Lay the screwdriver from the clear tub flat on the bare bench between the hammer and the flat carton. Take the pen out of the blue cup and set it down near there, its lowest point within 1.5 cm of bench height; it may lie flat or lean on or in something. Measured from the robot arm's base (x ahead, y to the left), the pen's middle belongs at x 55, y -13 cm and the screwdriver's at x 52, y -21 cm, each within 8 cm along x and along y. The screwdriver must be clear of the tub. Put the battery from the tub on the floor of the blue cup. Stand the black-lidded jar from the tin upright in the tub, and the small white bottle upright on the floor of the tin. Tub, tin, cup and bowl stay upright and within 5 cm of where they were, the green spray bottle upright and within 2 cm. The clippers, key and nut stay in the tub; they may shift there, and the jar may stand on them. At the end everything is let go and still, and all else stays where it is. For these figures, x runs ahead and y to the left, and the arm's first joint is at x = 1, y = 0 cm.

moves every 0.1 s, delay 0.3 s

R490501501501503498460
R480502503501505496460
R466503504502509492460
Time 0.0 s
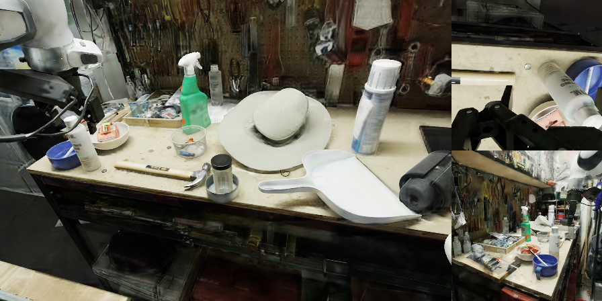C534 R406575385479597515404477515088e360472279

R457503505503511490460
R460501502503511490462
R461501502504512489471
R463501505504513488481
R464502507504513488491
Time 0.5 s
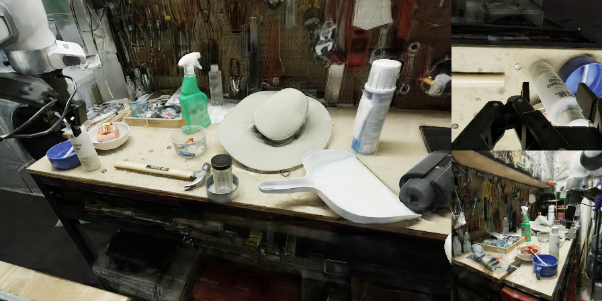C534 R399577388484597516404481520055e357473276

R465503515504514487500
R468504522503514487500
R471504526503514487500
R475505532502513488500
R480508538501513488500
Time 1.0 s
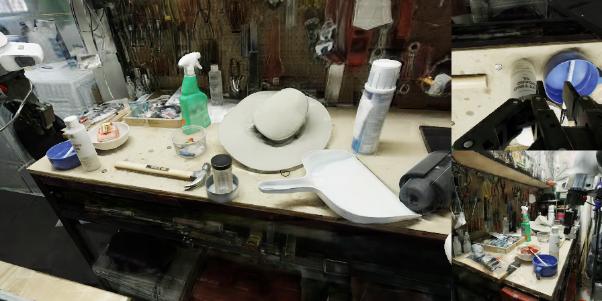C534 R381578392501598520406494535026e349476271

R484508542500513489500
R488515541499511491500
R491519537499509494500
R494522531499507496500
R496521526499505497500
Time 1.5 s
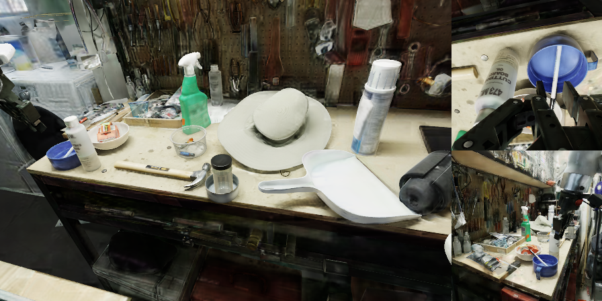C534 R371580402520596522413507548026e342474278

R497515521500504498500
R498512516500503499500
R499510513
R500509510
R501509509
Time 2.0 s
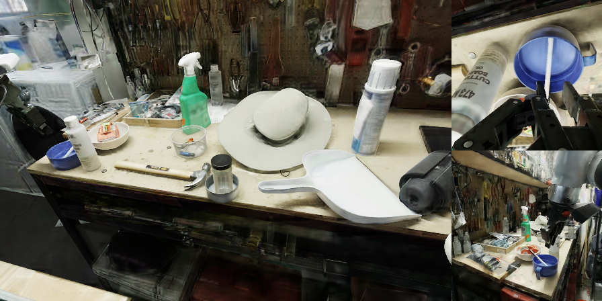C534 R368587409526594519416512554026e341471292

R501509509
R501509508
R501508508
R501505507
R502502507
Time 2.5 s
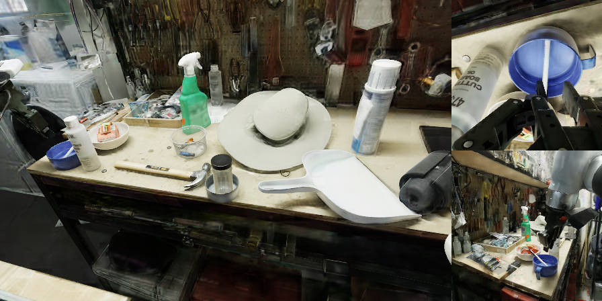C534 R367591410527594519417513555026e342470297

R502500506
R502499506
R501499506
R501500506
R500500505
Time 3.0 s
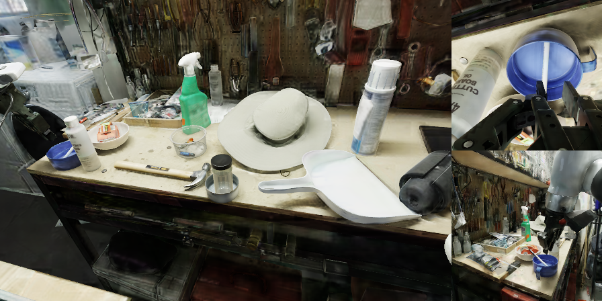C534 R367593411527595519417513555026e342470299

R500500503
hold
hold
hold
hold
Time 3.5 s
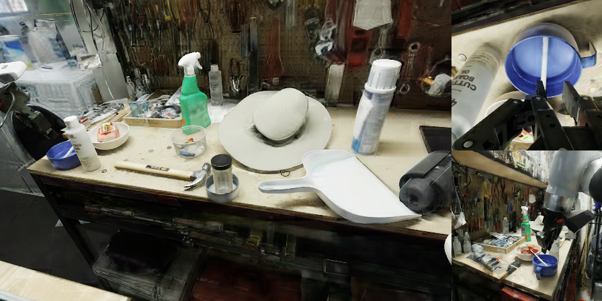C534 R368593412527594519418513555026e343470300

hold
R504511501500501498500
R507522504499502497500
R510535506499502497500
R511544508498502499500
R509541509
R507536509499502503500
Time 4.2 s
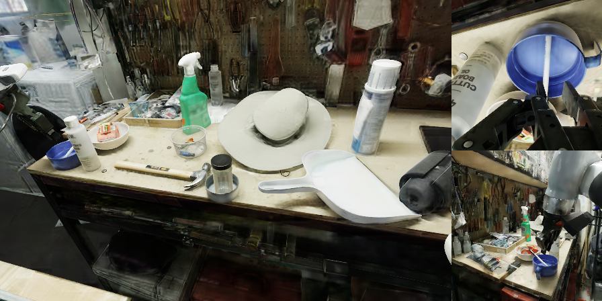C534 R369595413531593519419515556026e343470303

R504528509499501504500
R502522508500501503500
R500514506
R498508503
R497502501
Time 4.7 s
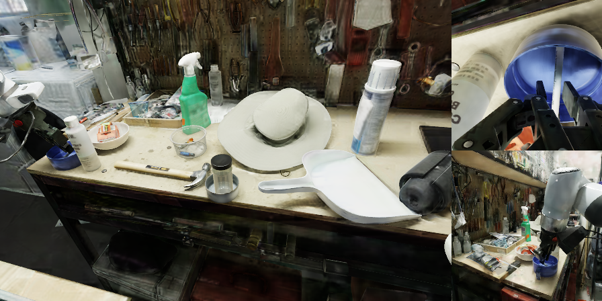C534 R374608414532593517420517557026e350469318

R497498500
R498497499500500500474
R498498498500500500474
R498498498499500500477
R498498497499500500488
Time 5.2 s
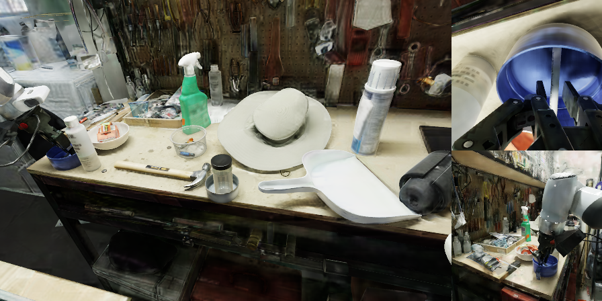C534 R374611416531594517420516557024e355470322

R498498497499500500492
R499498497499499499492
R501498497499498499492
R502498497
R503499497
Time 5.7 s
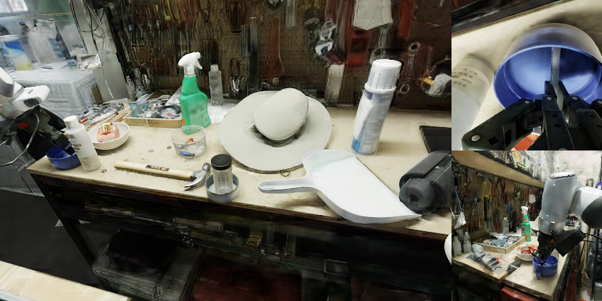C534 R373610416530594517420515558008e355470322

R503499496
R503501496
R502490496
R501478497
R501462499
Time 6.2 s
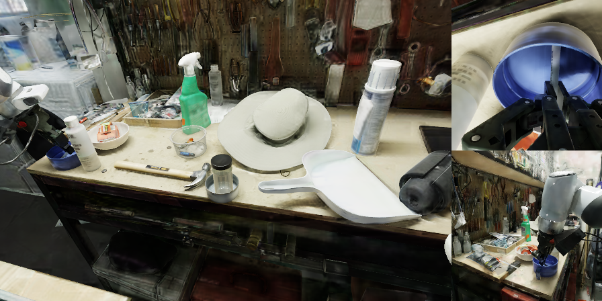C534 R373610416530594517419515557008e354470320

R502450499
R502450498501500497492
R502454498501500497492
R502471497
R503485498
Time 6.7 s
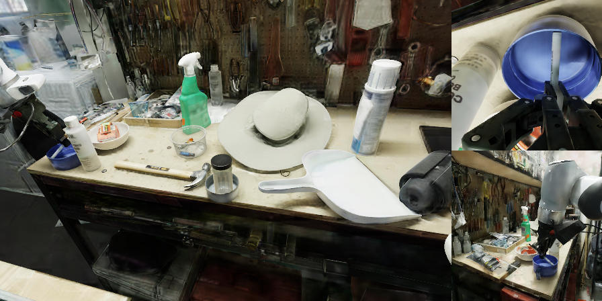C534 R373603416528595516419514557008e349469314

R503496498
R503502498
R502504498
R502504498
R501504499
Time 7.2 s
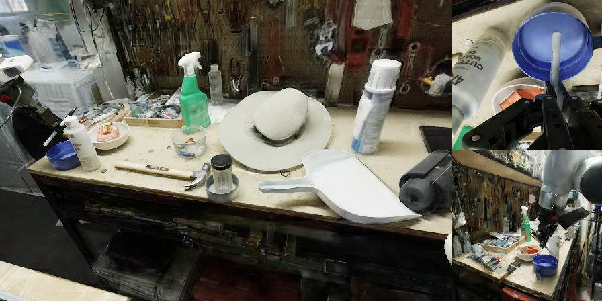C534 R373590416531593518419516557008e342470303

R500503500
R500502501
R500502502
R500502502
R500501502
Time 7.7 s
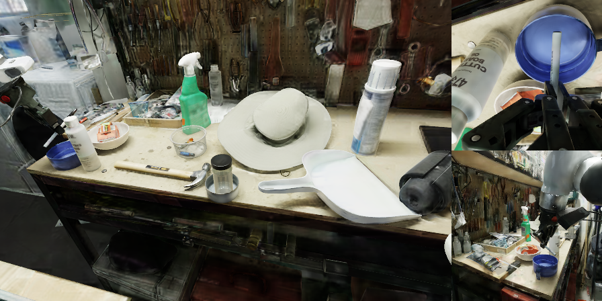C534 R373591415531593517420516557008e342470303

R500500503
R500499503
R501498503
R501498503
R501499503
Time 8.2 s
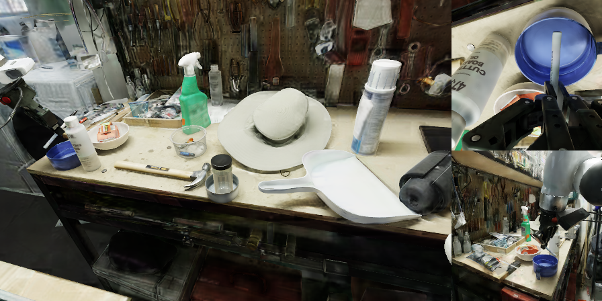C534 R373592415531594516420516557008e343469304

R501499502
hold
hold
hold
hold
hold
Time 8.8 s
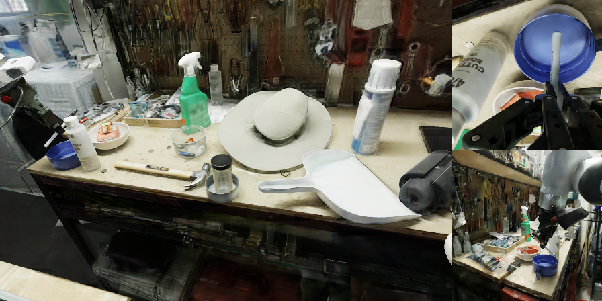C534 R373591416530594517420516557008e343469304

R503490501500502500492
R506480502500505501492
R515478503499513503492
R520480504499519505492
R524486505499524506492
R525493506499527507492
R524499507499528508492
R522503509499528509492
R521503510499528509492
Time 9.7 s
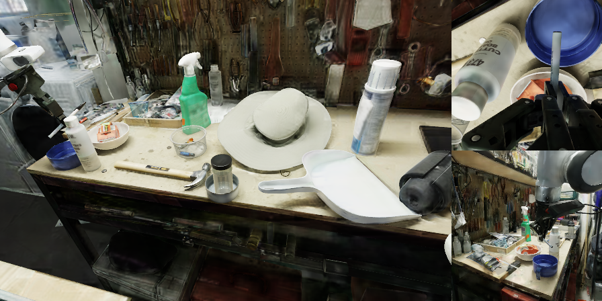C534 R379585417530595512428514567008e343469305

R521503511499529509492
R521502511499529509492
R521502511499529509492
R520502511499529509492
R520502512499529509492
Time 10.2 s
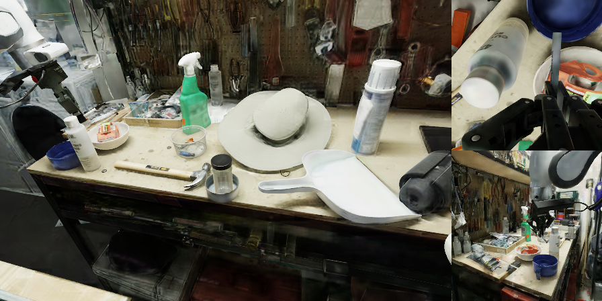C534 R391585419524597502451510587008e350469313

R519502512500529509492
R519501513501529508492
R520501513502529508492
R520501512503529508492
R520501512504529508492
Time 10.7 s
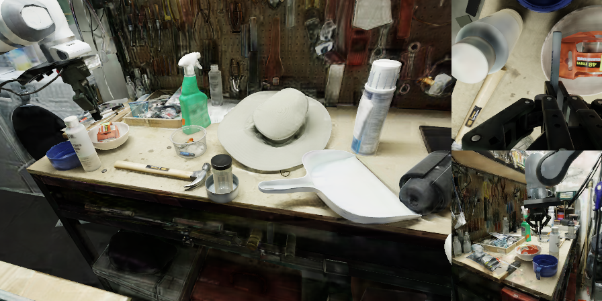C534 R402585422514599495484508598008e361470321

R519500512504529507492
R519500512504529507492
R519499513504529507492
R519499513504528507492
R520499513504528507492
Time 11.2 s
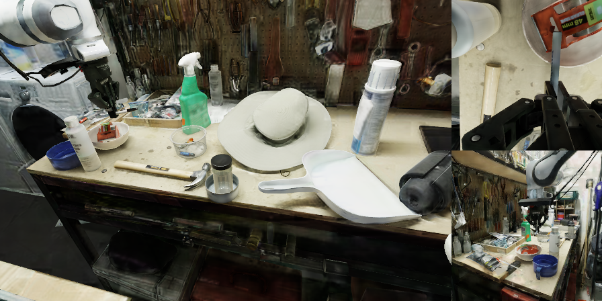C534 R412585425505600496514503599008e369471325

R520501513504529507492
R520503514504529507492
R520512515505528507492
R520521516505528507492
R513533514504522505492
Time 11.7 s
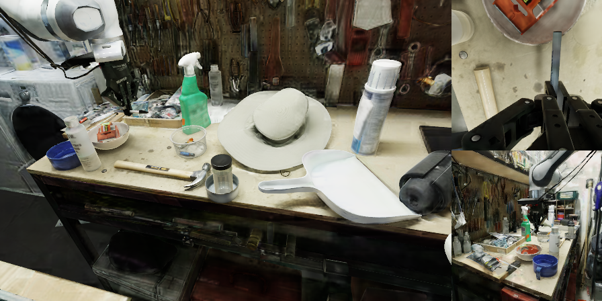C534 R422586428498600501544500590008e375473328

R506543513503515504492
R500542511503510503492
R496541510502507501492
R495537508501505500492
R494532506501504499492
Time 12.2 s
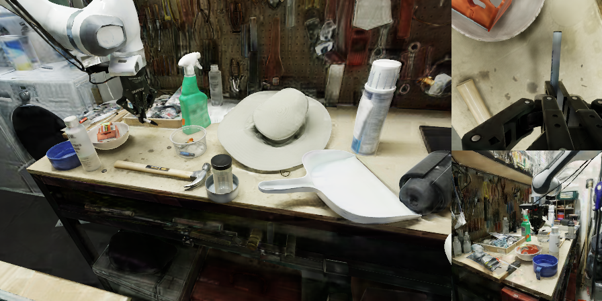C534 R431595431492599506567501574008e384477332

R493527504501503498492
R494519503501503498492
R494515502500503498492
R494512501500503498492
R495511501500503498492
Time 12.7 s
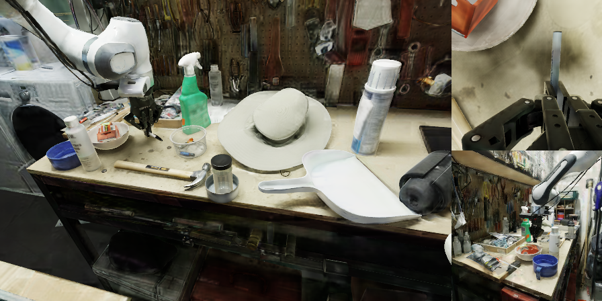C534 R431608432489599508569502572008e390481337

R495511502500503497492
R495511502500503497492
R494511502500503497492
R494510502501503498492
R494507501501503498492
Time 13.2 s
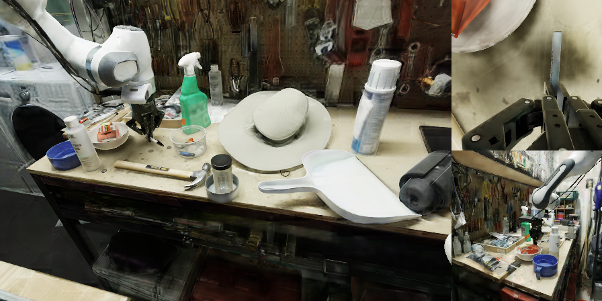C534 R431613432489599508569502572008e392483339

R494504501501502498492
R494501500500502498492
R494500501500502498492
R494499501500502498492
R494499501500502498492
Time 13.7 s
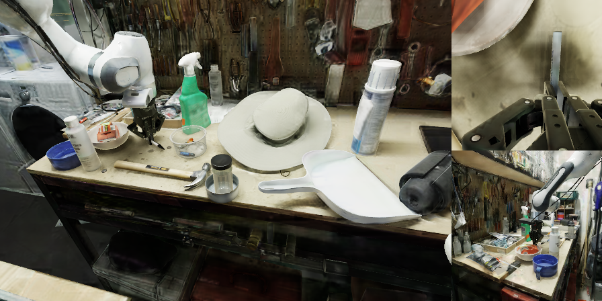C534 R431616433489599508570502572008e393484340

R494499500500502498492
R496499498
R497499496
R498499495
R499499496
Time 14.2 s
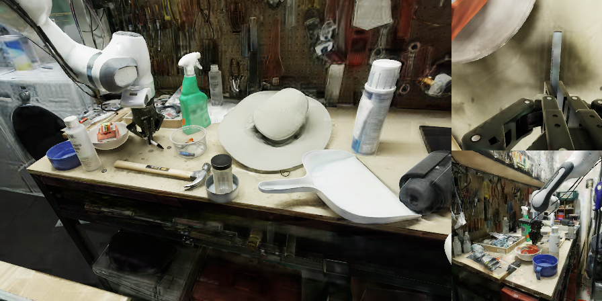C534 R431616434490599508570501571008e393484340

R500499497
hold
hold
hold
hold
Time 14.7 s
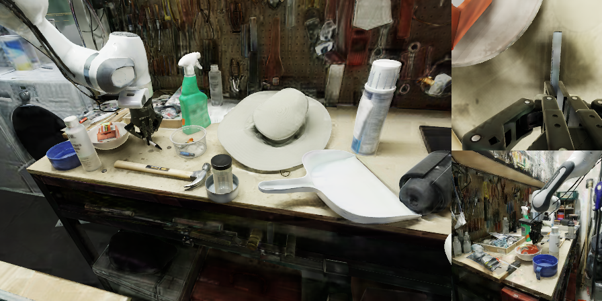C534 R430616433491599508571501570008e392484340

hold
R501499501500500500518
R501499501500500500518
R501499501500500500518
R500499501500500500508
hold
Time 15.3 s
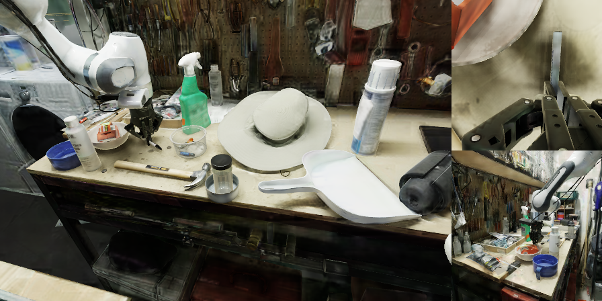C534 R430616432491599508571501570013e392484340

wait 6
R500487501
R500475501
R500454500
R498437500
R498426498
R498420496500500502500
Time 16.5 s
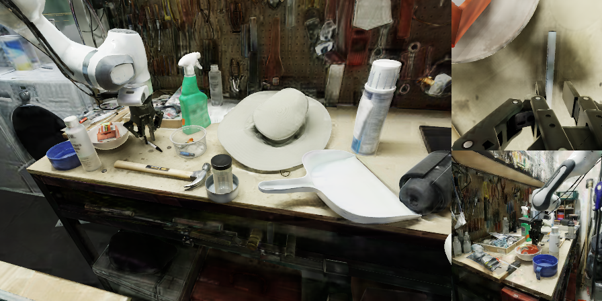C534 R431613433493599508571499570026e390482339

R506436487499503501500
R515453479497505500500
R523470472496507500500
R530486470495510500500
R535495470495511499500
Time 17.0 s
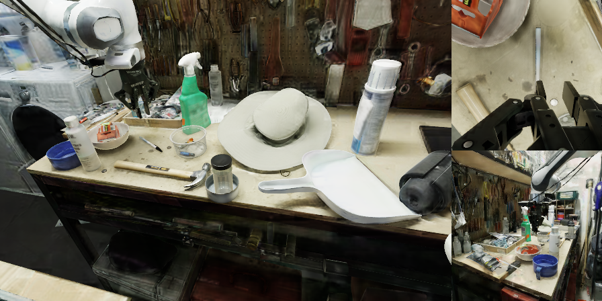C534 R433587432495600507573498568026e381476331

R538500470494512498500
R528502479495509499500
R531501483495509499500
R535501487494510499500
R543502487493511499500
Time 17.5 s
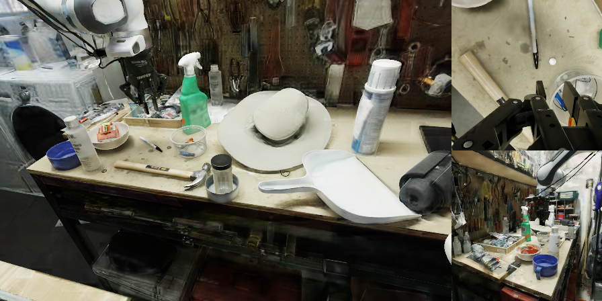C534 R443581422499600503580499560026e379474327

R535504492495509500500
R535508496495508500500
R532510499496508501500
R531510500495507501500
R529510501496506501500
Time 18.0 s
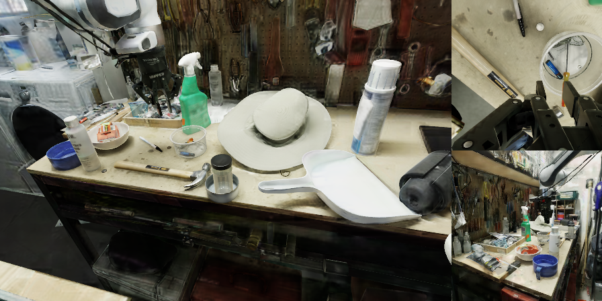C534 R456580414504600496588498548026e382475328

R524509502497505501500
R517512503497503501500
R511514503498502502500
R508515503498501502500
R506516503
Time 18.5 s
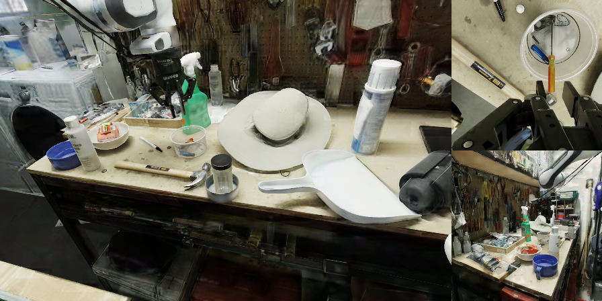C534 R466581412506600492591498541026e387477331

R507516504
R507516504499501501500
R507514505
R506511506
R506509507
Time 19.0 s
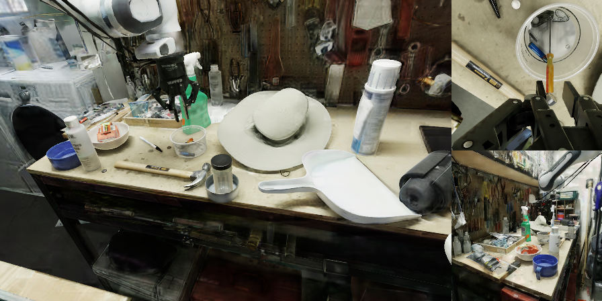C534 R467585411505599490592499540026e389479332

R506508507
R505507507
R505507506
R504505505
R502503503
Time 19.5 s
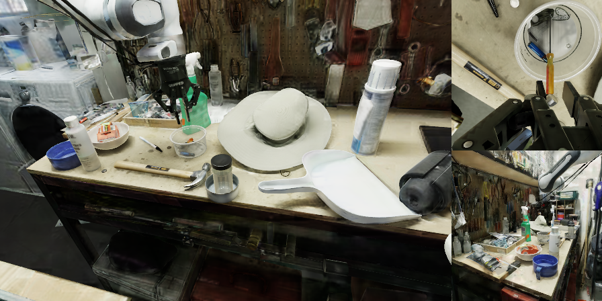C534 R468586411505599489592500539026e390479333

hold
hold
R499498499
R499498499
R499499499
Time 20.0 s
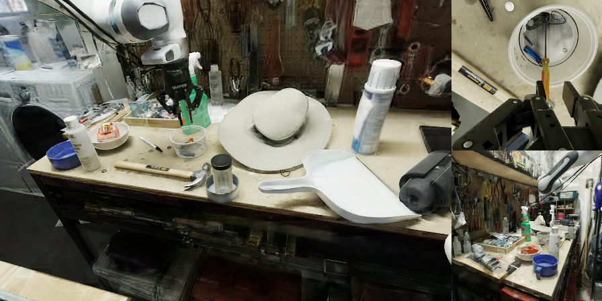C534 R469588413504599490592500539026e392481334

R499499499
R499499499
R499499498
R499499498
R499499498
R499510498502501501500
R500522498503502502500
R499535498503502502500
R498546497503502503500
R497544498502501503500
R497539499502501502500
R497530500
R497523501
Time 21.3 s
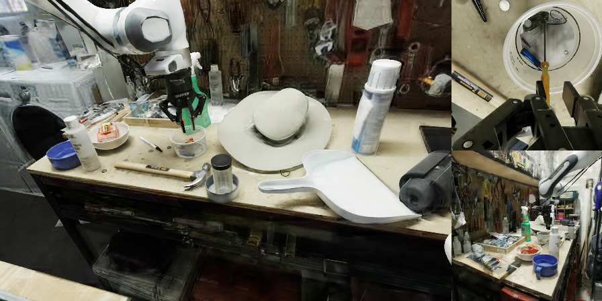C534 R470596412504600492593499538026e393482335

R497515500
R497510500
R497505500
R496501501
R496501501501501501474
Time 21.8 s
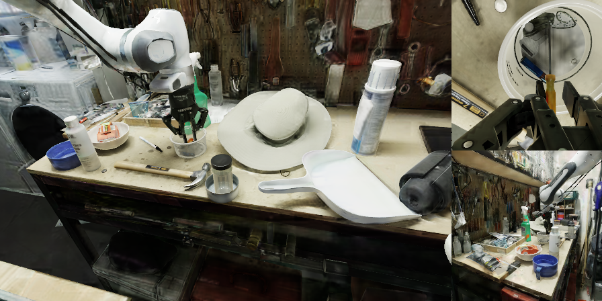C534 R470604412503600492593500538026e396485337

R496501501501501501474
R497501500501501501477
R497501500501501501487
R497501500501501501490
R497501500501501501490
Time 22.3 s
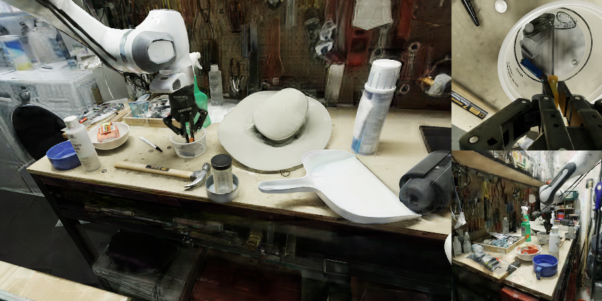C534 R470605412503600492593500538012e396485337

R497501500501501501490
R498501499
R498501499
hold
hold
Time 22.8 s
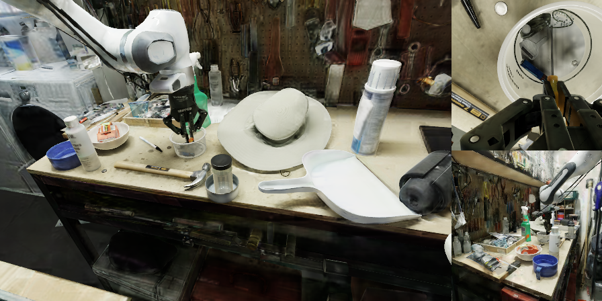C534 R470605412503600493593500537011e396485337

R499490499
R499479498
R499464498
R498452497
R498451496
R498454497
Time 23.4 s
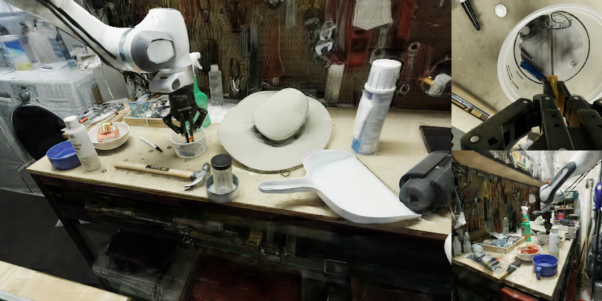C534 R470603412503600494593499536011e395484337

R499469499
R499483499498499502490
R500493500497499502490
R501498500497499502490
R501498500498499502490
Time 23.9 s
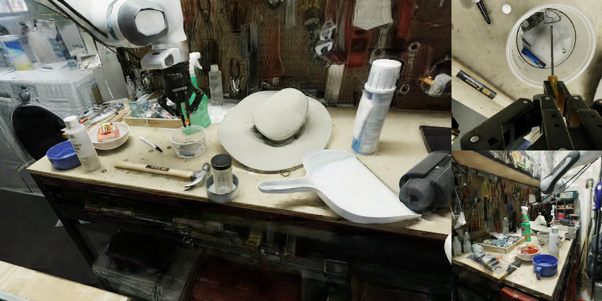C534 R469589412504600495593498536011e390480333

R502498501
R503498502
R503499503
R502501503
R501502503
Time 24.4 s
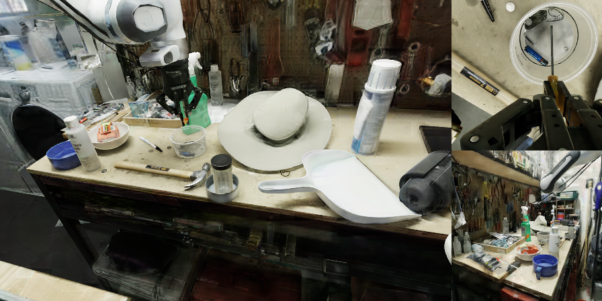C534 R469587411503600494593499537011e390479333

R501503501
hold
hold
hold
hold
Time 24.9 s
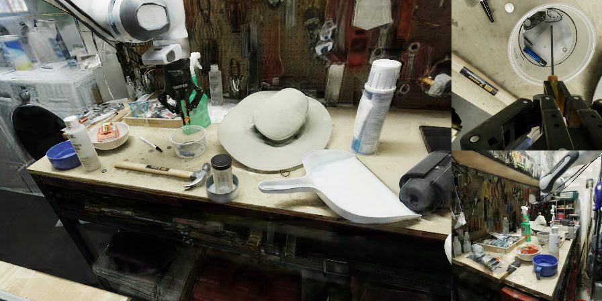C534 R469588412502600493593501537011e391480333

hold
R494494500502496501490
R489490500504492502490
R481490500507487504490
R475491498510483506490
R470494494511481507490
R468497492512480506490
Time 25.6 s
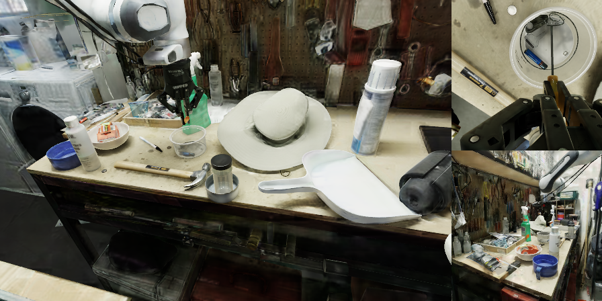C534 R469588412501600495592502540011e391480333

R468499491513480505490
R468500491513480505490
R468500490512480506490
R468500490512481506490
R469500490510481507490
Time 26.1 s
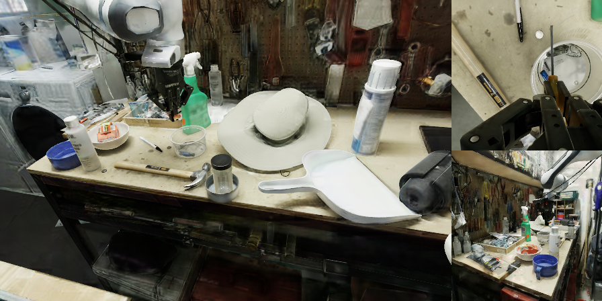C534 R459585415488599508578505563011e388477330

R468500489509481509490
R467500489507480510490
R467499489507480511490
R467501489506480511490
R469504491506480511490
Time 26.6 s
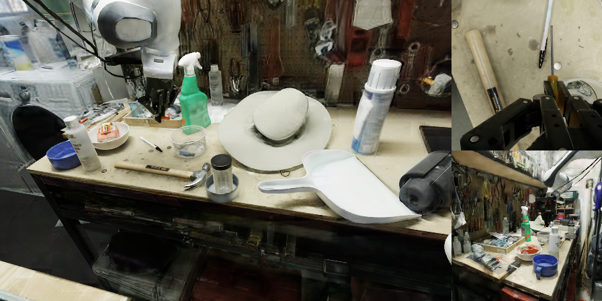C534 R448585415473595517559502581011e386476327

R471515492506481511490
R474525494506482511490
R482539495504487508490
R490548496502493505490
R496546496500497503490
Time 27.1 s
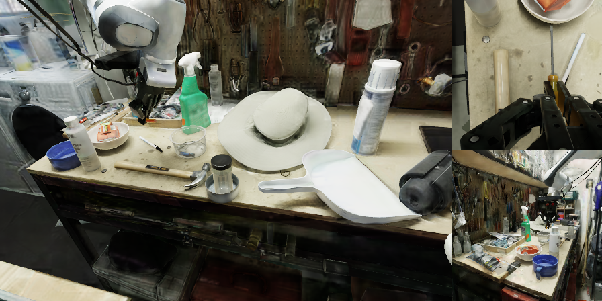C534 R436586413456588516535500594011e387476327

R500544497
R501540498
R501535498
R501530498
R500524498
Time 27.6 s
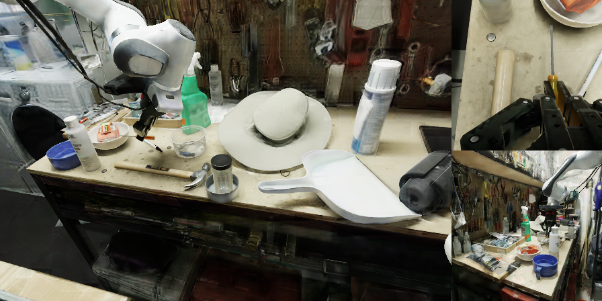C534 R433600413448584514525500597011e394481332

R500521498
R499518498
R499517498
R499516497
R499516497
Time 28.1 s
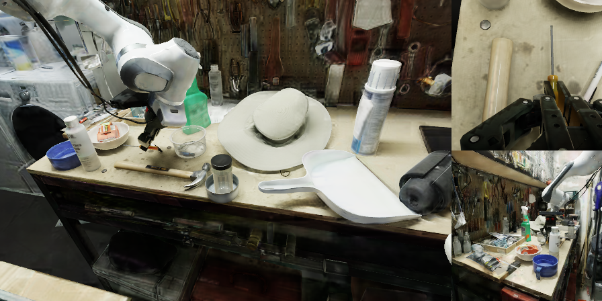C534 R433608413447584514525500597011e397484334

R499516496
R499515496
R499512496
R499510496
R499507496
